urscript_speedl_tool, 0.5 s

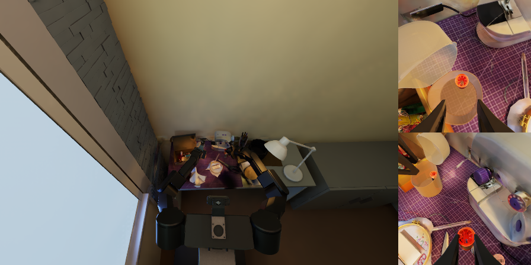R 206 1078 678, -64 57 52, 63 0 78, 15. L 8 1122 694, 25 77 59, 92 1 -40, 32. Camera 1216, -1 78 63, 100 2 0

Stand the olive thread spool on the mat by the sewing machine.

speedl(in_tool([-0.034, 0.034, -0.048, -0.08, 0.00, 0.07]), a=5) # right
rq_move(224) # right
speedl(in_tool([0.002, -0.001, 0.027, 0.00, 0.01, 0.00]), a=5) # left
rq_move(170) # left
